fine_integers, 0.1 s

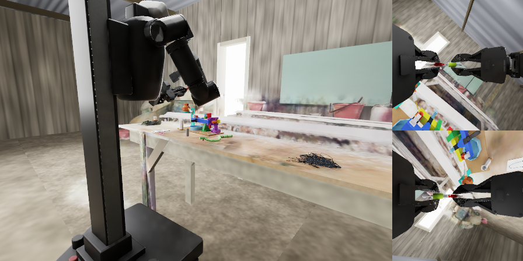R 502 78 328, 75 51 -43, -3 68 74, 19. L 478 122 288, 95 -21 24, 4 -68 -73, 11. Camera -577 -840 258, 76 62 -18, 63 -77 0
50216,7788,32829,3866,21238,9526,1877,47777,12176,28780,-14440,8582,-20412,1121

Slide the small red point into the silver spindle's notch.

50226,7790,32833,3869,21233,9521,490,47843,12073,28701,-14464,8581,-20370,0
